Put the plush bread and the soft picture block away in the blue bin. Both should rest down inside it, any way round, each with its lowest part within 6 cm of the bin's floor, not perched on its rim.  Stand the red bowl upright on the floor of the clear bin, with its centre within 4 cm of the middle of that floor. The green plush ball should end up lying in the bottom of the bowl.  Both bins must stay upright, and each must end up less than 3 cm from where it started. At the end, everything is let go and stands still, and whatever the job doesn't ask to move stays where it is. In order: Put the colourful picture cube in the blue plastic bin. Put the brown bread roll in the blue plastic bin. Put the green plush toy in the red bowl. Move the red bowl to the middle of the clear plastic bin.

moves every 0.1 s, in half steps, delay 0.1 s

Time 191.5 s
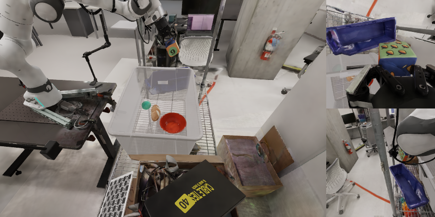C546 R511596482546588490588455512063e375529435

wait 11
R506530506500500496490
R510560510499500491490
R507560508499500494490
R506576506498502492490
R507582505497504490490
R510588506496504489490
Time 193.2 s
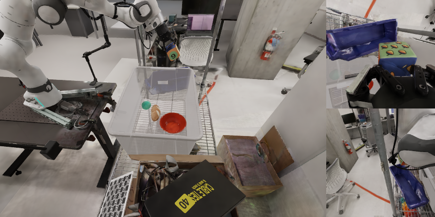C546 R513606484550586491587451511063e377532436

R509596508495502491490
R511598507497500495490
R513596506
R516594504
R521592504
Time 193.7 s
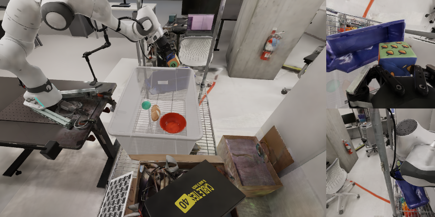C546 R514625486551585490586450511063e380539439

R525582507
R527582507
R530584508
R529570506
R531574505
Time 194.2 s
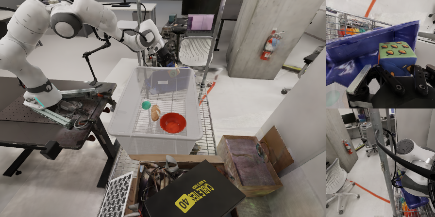C546 R515642487551586490586450511063e384548441

R534576506498502497490
R533568504
R531564505
R528556505
R528548505
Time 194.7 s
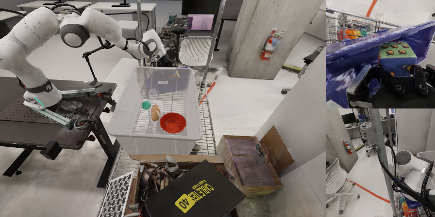C546 R517655488550586490587451510063e387559443

R525540504
R524528502
R522522501
R522518501498498497490
R519516501
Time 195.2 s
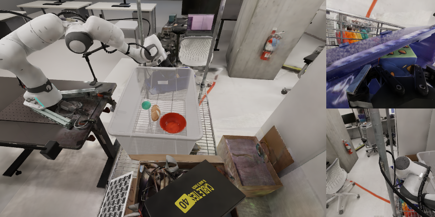C546 R519661488550586490586450509063e388566444

R516518500
R514514501
R513514502
R513514502
R513510502497496499517
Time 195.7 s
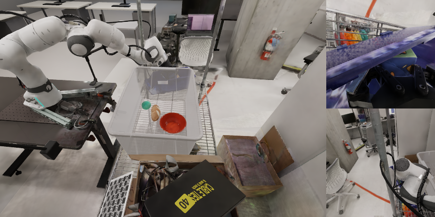C546 R520664488551586490586450508063e388570444

R510506501496496500517
R509504499496496500517
R507502500496496500511
R506502499
R504502500
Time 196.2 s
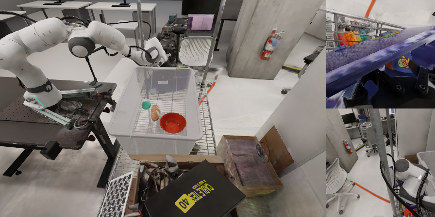C546 R521665488551585490586449509080e388572445

R503504498
R501504497
R501502497
hold
hold
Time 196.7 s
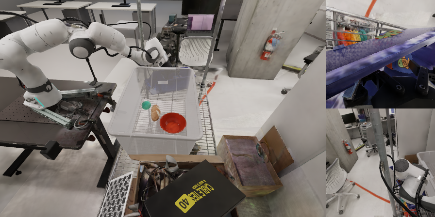C546 R521665489551585489586450511080e388573445

hold
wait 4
R494474497
R489446497
R481404495501500497500
R472374491
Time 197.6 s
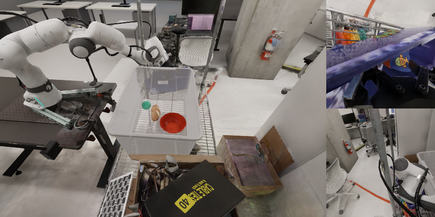C546 R522661489552585489585449511080e388569445

R459356484
R450350478500502500500
R442354467500502504500
R434358462503502510500
R432362449508500514500
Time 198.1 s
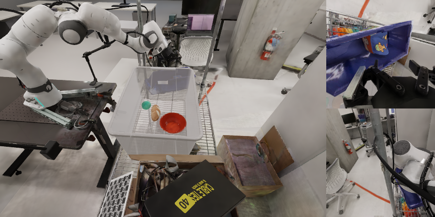C546 R522633487555583489584446511080e385551441

R434364441511498519500
R433378416509496520500
R431394399509496520500
R431428397515494526500
R430456402521492532500
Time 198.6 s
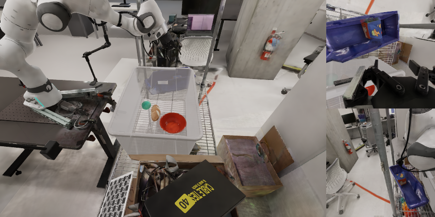C546 R517610472546589496589454506080e379535430

R440478428518492527500
R446490434519492526500
R447498436519492526500
R449500435520492527500
R453500426521492525500
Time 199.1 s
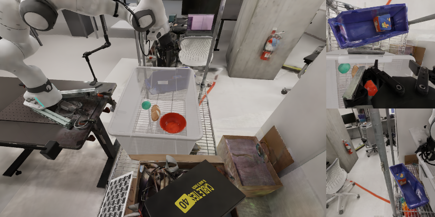C546 R510609456529595510596471503080e377530418

R459500420521494525500
R462502418523494524500
R474500446517496518500
R477508448520496519500
R477516448522494522500
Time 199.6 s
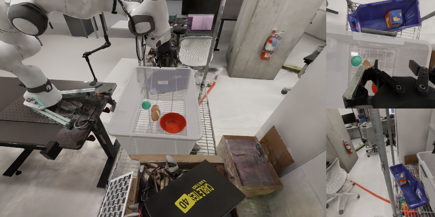C546 R503610440514596522599485503080e376532408

R478520446523494524500
R479528436525496523500
R482536432526496522500
R484536440525498520500
R483546443521500513500
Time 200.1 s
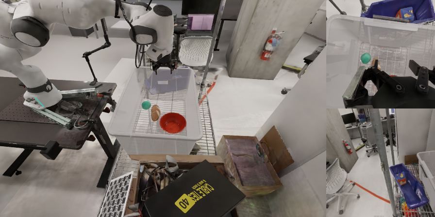C546 R498616427498594535600500505080e379539401

R483552447517502506500
R479558447515502503500
R481538463510502501500
R478544466509502499500
R478552469508504498500
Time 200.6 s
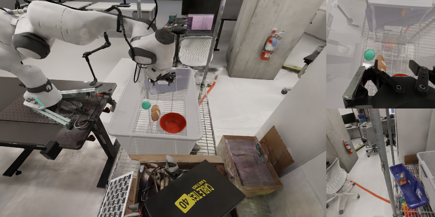C546 R494627417494590544600504505080e380546394

R475564468509504495500
R479552475507504496500
R477558476507504496500
R479558480507504496500
R478560482507504496500
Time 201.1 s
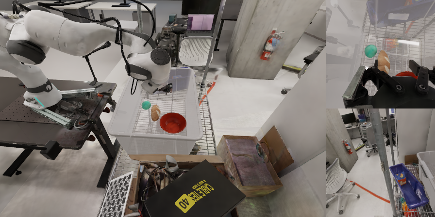C546 R491639411495587549600503504080e378549388

R479554484507504496500
R483546487507504496500
R487536489504504495500
R490528494504504495500
R491520496
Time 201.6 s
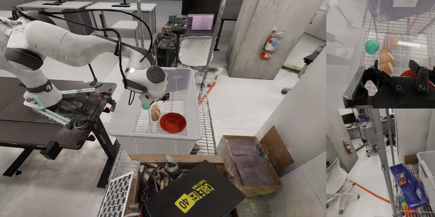C546 R488649407496585552600503503080e377552384

R493516500
R493512500
R495510499
R494512497502502496500
R494512497
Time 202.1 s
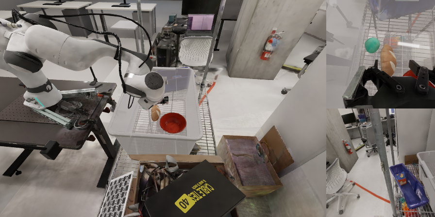C546 R487653407496584554600503502080e377554383

R496508498
hold
R499496503
R502492503
R502492503
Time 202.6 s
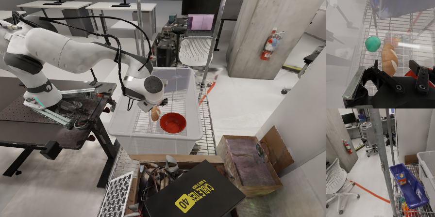C546 R486654406497584555600502502080e377555382

R498494501
R495496499
R492498498
R493498495
R494496497
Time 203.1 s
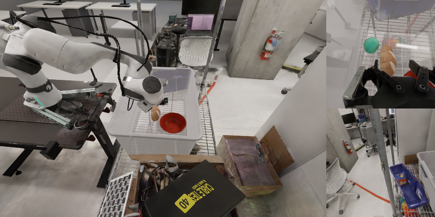C546 R486654407499583556600501501080e376554381

R496496498
R498498497
hold
hold
hold
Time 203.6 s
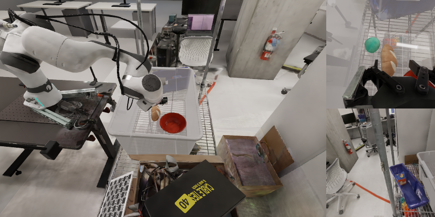C546 R486653406498584554600501502080e376553381

hold
hold
hold
R499530505498494497500
R498558513499488494500
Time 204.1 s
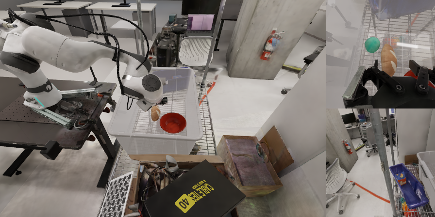C546 R486654406498584554600501502080e376554381

R499582519498484492500
R503598526500480488500
R508602526501484490500
R510598526502490492500
R514580520501492495500
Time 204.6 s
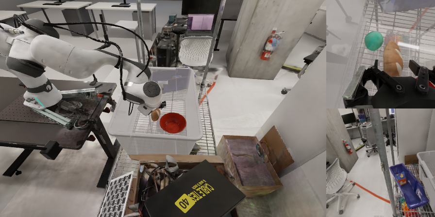C546 R483668410496585552600499509080e378559381

R517564513501494495500
R521544509501496495500
R523532503500496493500
R522520501501496495460
R521514500501496495460
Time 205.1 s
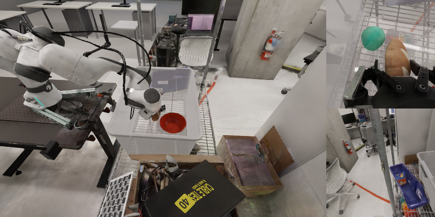C546 R483676412497585553600498509078e379564382

R519512501501496495460
R517512502500496496460
R517512502500496496460
R517512502500496496460
R514512501501496497460
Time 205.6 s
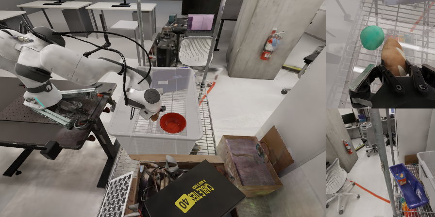C546 R484676412497585552599497510051e380565382

R512510500501496497460
R506508499
R499506498
R495506499
R495506499
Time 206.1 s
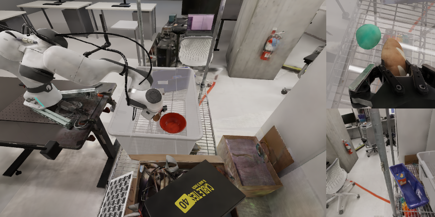C546 R486677412498585552599495511051e381566384

R497482502499502503490
R499458505498504504490
R503414512495508503490
R507372519491514505490
R505338525488516507490
R496322530487518510490
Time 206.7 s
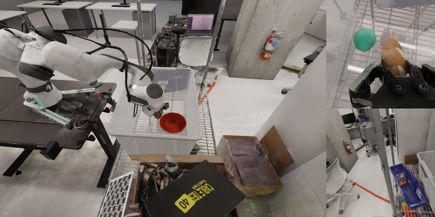C546 R491666413502587550600494507051e380560385

R486322531488516511490
R476328530486516512490
R473334529489518513490
R470338531489520513490
R468344544487520514490
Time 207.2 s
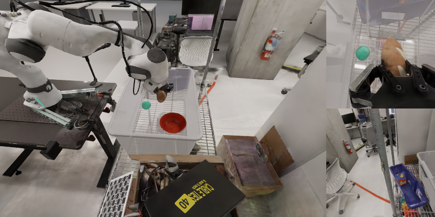C546 R496635418505590542600495499051e377544391

R465350555486520512490
R460364579482524513490
R454376593480526514490
R447408597480528514490
R442434588477526513490
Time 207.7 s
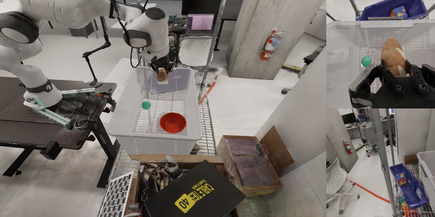C546 R497610433507594535599497487051e373531400

R442456575475526512490
R448478542478520510490
R450488541480520509490
R450494545480522509490
R448496558480524509490
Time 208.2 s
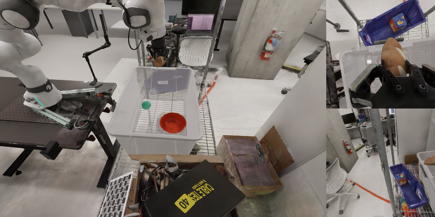C546 R493604448507597524597499477051e371524410

R452496544483520507490
R450496550481520507490
R451498551480520505490
R450500561478522506490
R454500545482518506490
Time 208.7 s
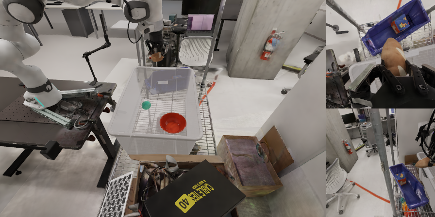C546 R490604463507599516595498468051e371523417

R452498549482518506490
R452498544482520506490
R452498544482520506490
R456496539483518507490
R459494533485516506490
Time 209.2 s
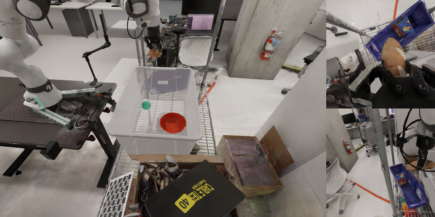C546 R485605476507599508592497461051e371522424

R466492522487516505490
R471492514489514504490
R474494508489512504490
R477494504491512505490
R479496503491510505490
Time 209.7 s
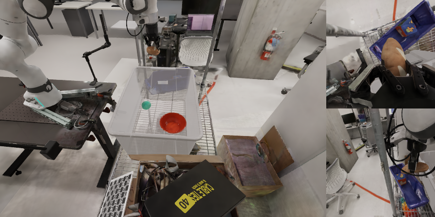C546 R483604483506600503590495457051e370522429

R481496504491510505490
R482498506493510504490
R483500507493510504490
R485502502496508505490
R488502495496508505490
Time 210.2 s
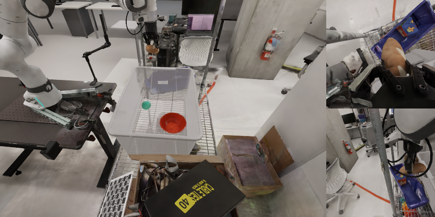C546 R481603486506600500589494455051e370522431

R490502490496508505490
R490502487496508505490
R489502488496506505490
R488502491498506504490
R492502493
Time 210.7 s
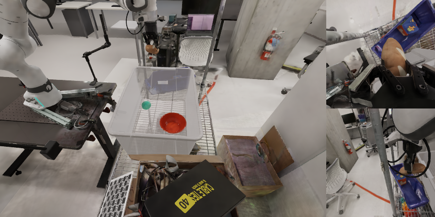C546 R481604485505600499588495454051e371523432

R493500495
R494500497
R496500498
R496500498
hold
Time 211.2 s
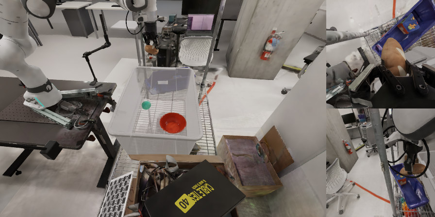C546 R480604484504600499588496452051e370523431

hold
hold
hold
hold
hold
R496500500
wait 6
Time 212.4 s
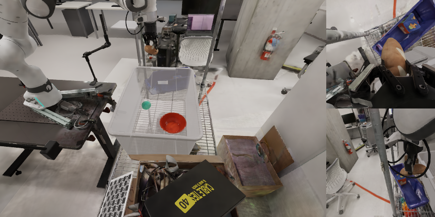C546 R480604484504600499588496452051e370523431

hold
hold
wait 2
R503530501497500499490
R505558501
R507586500497504499490
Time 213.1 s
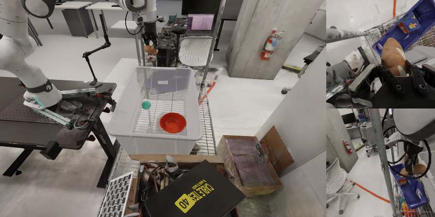C546 R479606484504600497588495453051e371523431

R512604500496506500490
R514608501496508500490
R518608499495508499490
R519606501494508497490e525538532
R519598501494508497490e523536535
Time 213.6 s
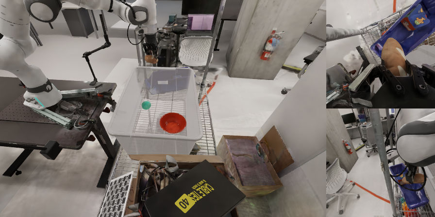C546 R479624482504600494587494450051e374527432

R516596500495504499490
R514596504497502502490
R512578505
R514584504499500503490
R517590502499498503490
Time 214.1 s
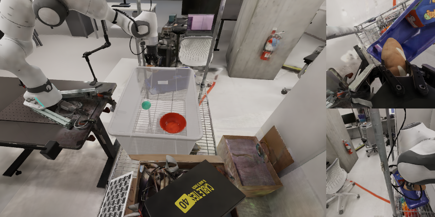C546 R479639480502600492586494450051e377532435

R517578502e522546534
R518586503498496501490e524554537
R517586506499496503490
R516576512499494503490
R519572512500494504490
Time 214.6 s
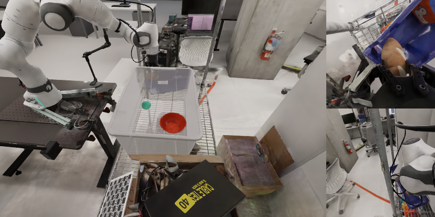C546 R479654478500599489586494450051e380538437

R520564511502494503490
R522558510501494502490
R522550510e515548530
R521540513e512542532
R521534516
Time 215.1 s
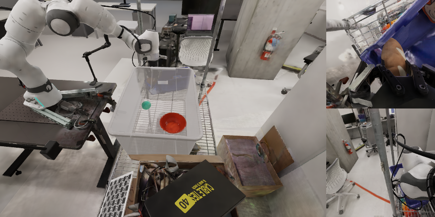C546 R479662477499599489587496451051e383543438

R519530517501496502490
R518530515
R517532513
R517532513
R517532513501494502490
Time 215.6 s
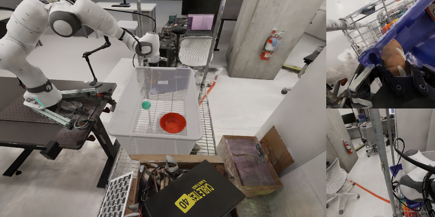C546 R479666477498599489587496451051e383545440

R518526515501494502514
R518520515501496502514e506530527
R515516514503496501514e503526526
R515512514502496499507
R514512517
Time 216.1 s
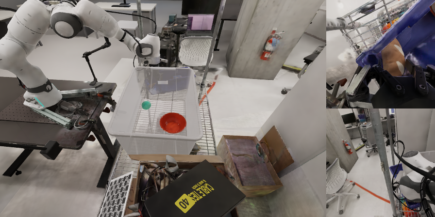C546 R480667477498599489587497451065e384547441

R513510515
R512510514
R510510510
R509508504
R504504500
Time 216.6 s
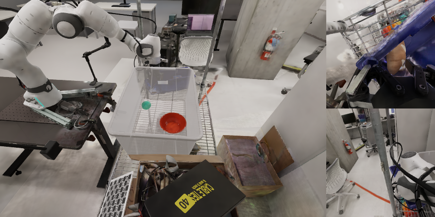C546 R481669479499599489588496453065e384549443

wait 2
R497496499
R497496499
R497498499
R497498499
R496498500
R497498499
R497498499
R496498500
R496498500
R496498500
R497498499
R496498500
R496498500
R496498500
R497498499
R497498499
R497498499
R497498499
R496498498
R496498498
R496498498
hold
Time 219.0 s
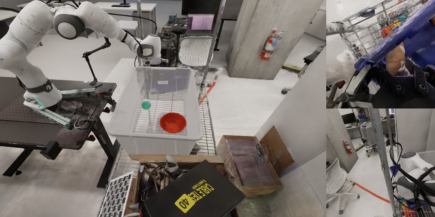C546 R482669479499599490588496453065e384549443

hold
R498472504
R499446505501502497500
R499406510
R494378510501506495500
